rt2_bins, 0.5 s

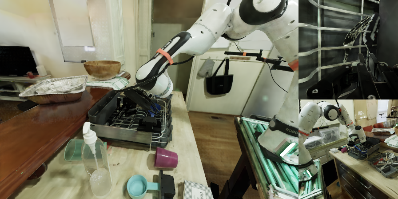R 745 179 94, 51 37 -78, 75 26 61, 11. Camera 385 610 458, 36 -82 -44, -91 -41 3

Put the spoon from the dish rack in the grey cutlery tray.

0 128 129 124 128 128 128 219
